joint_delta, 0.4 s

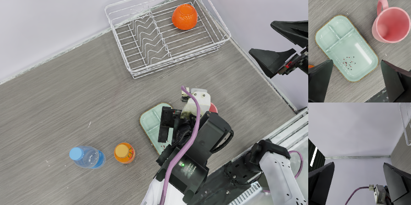R joints -53 44 42 5 -63 96, 254 -360 365, 98 17 2, 1 6 -100, 87. L joints -71 111 98 -39 -22 -24, 210 -136 165, 54 -42 -73, -61 -79 -1, 86. Camera 142 8 758, 28 -18 -94, -53 -85 0

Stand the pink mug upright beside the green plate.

L491454465527477509501
